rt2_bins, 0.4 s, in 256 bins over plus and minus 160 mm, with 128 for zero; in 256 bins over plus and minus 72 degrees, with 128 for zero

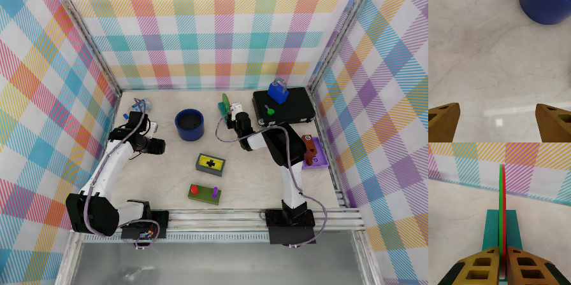R 508 -78 91, 92 27 -29, 30 -95 3, 5. L 270 273 169, 37 -4 -93, -12 -99 0, 69. Camera -172 1 967, 50 1 -87, -1 -100 -1

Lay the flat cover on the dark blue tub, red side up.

0 127 129 173 127 128 129 255 128 128 128 128 128 128 67
